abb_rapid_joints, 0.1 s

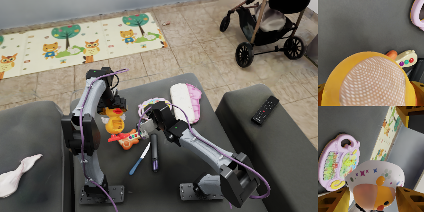R joints 38 75 52 -12 6 -98, 322 1 203, 69 42 -58, 38 48 79, 48. L joints -5 114 106 -86 6 -9, 360 182 164, -6 -10 -99, 9 -99 9, 83. Camera -109 -17 935, 54 -3 -84, -3 -100 1
T_ROB_R: MoveAbsJ [37.9,75.3,51.7,-12.1,5.5,-98.1], vmax, fine, tool0;
T_ROB_R: g_MoveTo 47.9;
T_ROB_L: MoveAbsJ [-4.9,113.6,106.4,-85.9,6.1,-9.4], vmax, fine, tool0;
T_ROB_L: g_MoveTo 83.1;

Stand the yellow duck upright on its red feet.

T_ROB_R: g_MoveTo 44.3;
T_ROB_L: MoveAbsJ [-9.4,108.8,105.5,-74.7,5.8,-13.3], vmax, fine, tool0;
T_ROB_L: g_MoveTo 42.3;
